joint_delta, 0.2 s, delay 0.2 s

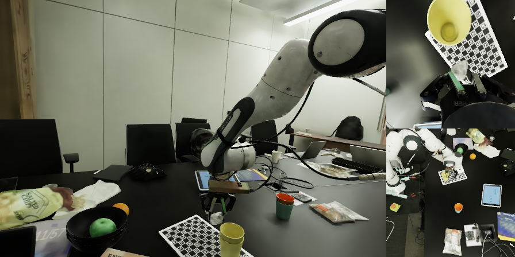R joints 23 42 -12 -109 16 149 23, 605 128 76, -1 0 -100, 38 92 0, 48. Camera 41 524 511, 89 -43 -13, -43 -90 6

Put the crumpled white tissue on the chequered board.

R524576507621493456541460
